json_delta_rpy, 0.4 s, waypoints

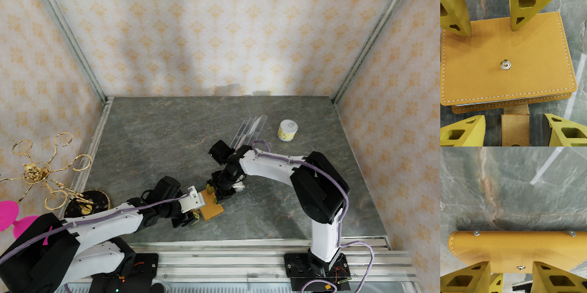R 219 33 30, -22 44 -87, -88 -47 -1, 29. L 175 96 15, 23 -59 -78, -93 -37 0, 39. Camera -100 21 829, 56 -2 -83, 0 -100 2

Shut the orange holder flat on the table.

{"right": {"position": {"x": -4.7, "y": -2.8, "z": -6.2}, "rotation": {"roll": -0.8, "pitch": 1.2, "yaw": 0.7}, "grip": 0.32}, "left": {"position": {"x": -7.7, "y": 12.5, "z": 12.1}, "rotation": {"roll": -2.9, "pitch": -1.1, "yaw": 0.6}, "grip": 0.43}}
